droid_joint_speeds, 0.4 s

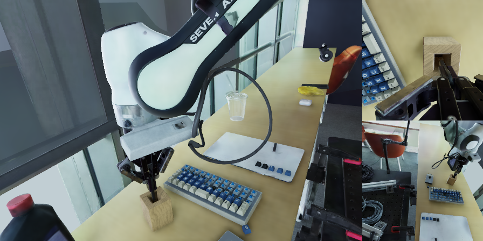R joints 19 51 5 -81 -6 132 49, 670 281 107, 1 0 -100, 39 92 0, 8. Camera 352 557 450, 56 -72 -41, -81 -57 -9

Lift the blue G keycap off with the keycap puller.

[0.00, 0.00, 0.00, 0.00, 0.00, 0.00, 0.00, 1.00]
